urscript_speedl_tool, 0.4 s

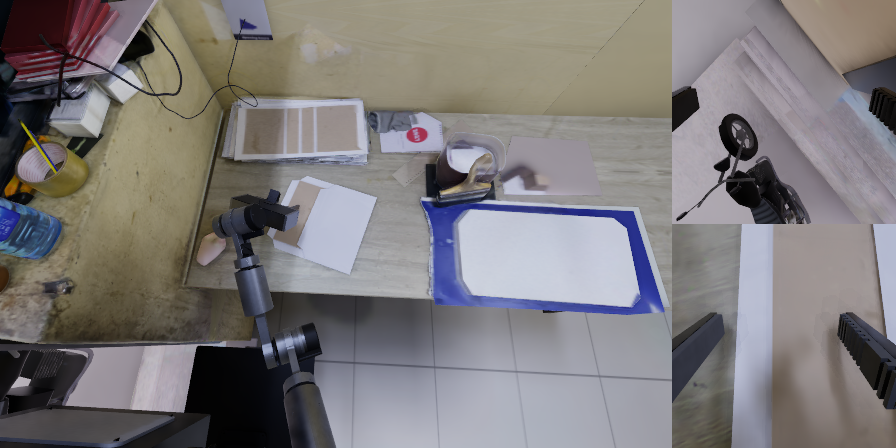R -170 852 386, 26 81 53, 93 -7 -35, 63. L -838 547 161, 1 95 31, 71 21 -67, 92. Camera 886, -2 94 35, 100 2 0

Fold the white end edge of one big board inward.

speedl(in_tool([-0.005, -0.006, 0.010, 0.01, 0.00, 0.00]), a=5) # right
rq_move(82) # right
speedl(in_tool([0.000, 0.000, 0.000, 0.00, 0.00, 0.00]), a=5) # left
rq_move(0) # left
